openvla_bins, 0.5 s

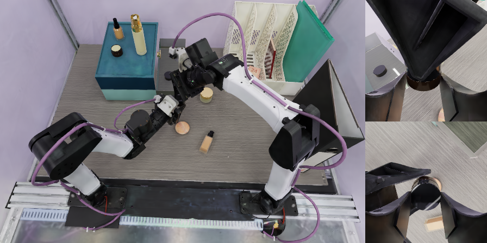R -5 -95 785, -56 7 83, 71 -48 52, 44. L -14 -74 814, 66 -68 31, 74 66 -13, 45. Camera 834, 1 -48 -88

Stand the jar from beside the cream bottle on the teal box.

129 130 127 146 93 70 0 127 127 127 120 143 152 0
